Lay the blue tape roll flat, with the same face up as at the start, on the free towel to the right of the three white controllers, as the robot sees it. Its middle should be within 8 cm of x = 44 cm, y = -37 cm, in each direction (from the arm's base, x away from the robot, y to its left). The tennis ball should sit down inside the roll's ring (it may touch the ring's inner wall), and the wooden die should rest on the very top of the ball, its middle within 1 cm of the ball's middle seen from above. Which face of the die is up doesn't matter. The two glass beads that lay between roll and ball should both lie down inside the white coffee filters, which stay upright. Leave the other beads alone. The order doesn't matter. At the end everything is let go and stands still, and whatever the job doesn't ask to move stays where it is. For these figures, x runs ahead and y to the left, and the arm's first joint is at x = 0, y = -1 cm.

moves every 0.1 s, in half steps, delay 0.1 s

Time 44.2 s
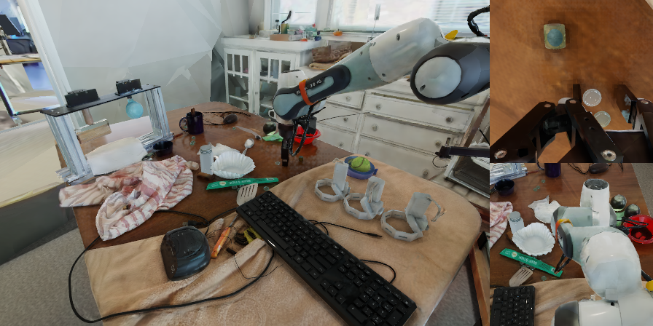C531 R543628469502600497473498404037e607523377

R492506512505500504463
R492506512505500504463
R495506509505500504466
R496506505504500501475
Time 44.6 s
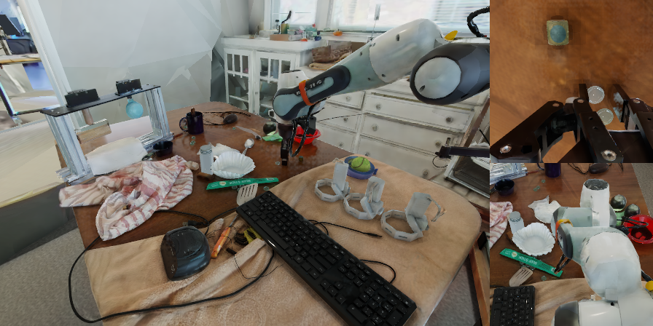C531 R542629470500600500473500404018e607523377

R499504502502500501483
R502504499500500500483
R501484498500500500483
R499464498
R483422493502500509490
R467380486506500516490
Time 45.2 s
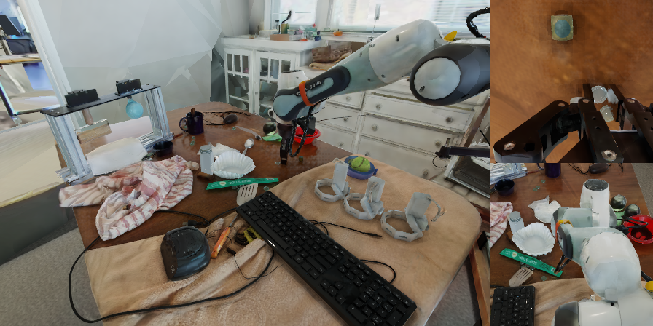C531 R541627471499600501473501404018e607521377

R445380475504500522490
R433398457501500523490
R427424449499502523490
R449456456497502516490
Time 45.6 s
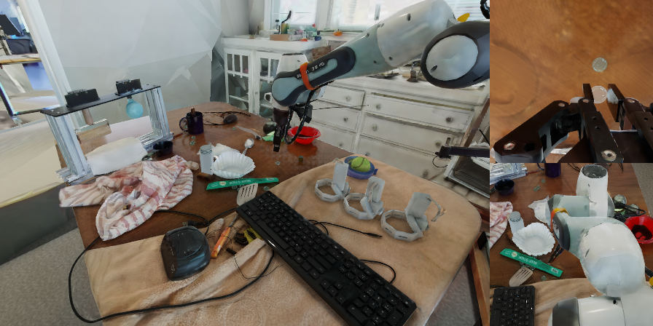C531 R531611471488599506474503404018e607515375

R444478456498502514490
R433488457499502516490
R419490457499502518490
R432490461498502514490
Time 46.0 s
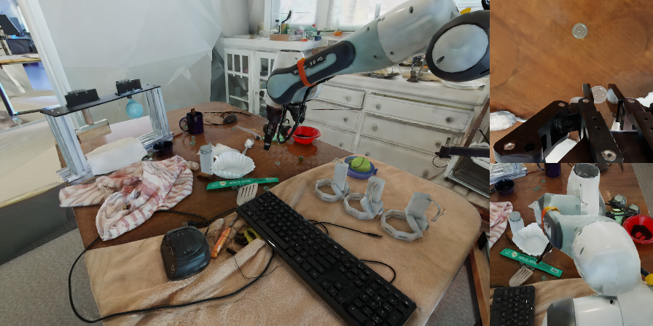C531 R521610466481598508473502404018e606513373

R429492464500502515490
R422494468501502517490
R412496468501502519490
R427498472500502515490
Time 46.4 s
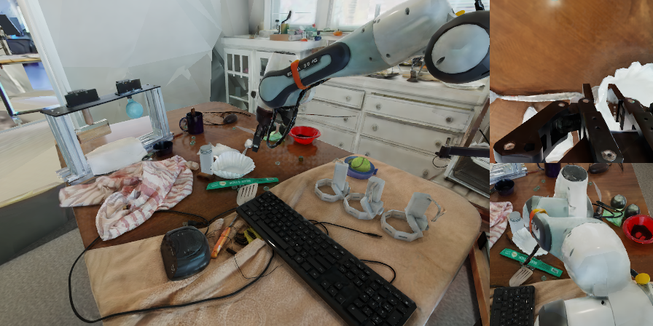C531 R509609462474596509473502404018e604514371

R428498476500502515490
R430496481500502515490
R432494484500502515490
R437494488500502513490
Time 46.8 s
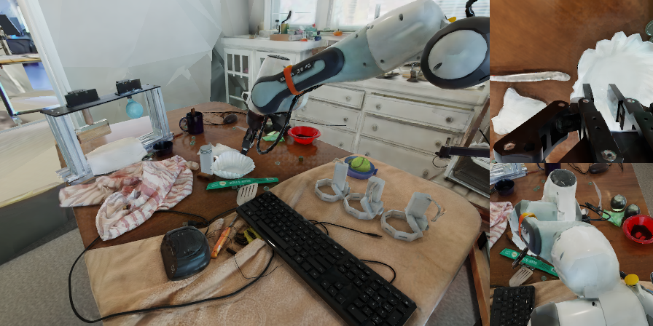C531 R499610458468594511472502404018e601516370

R445494490499502512490
R457494491499502510490
R462494493499502510490
R468494495498502508490
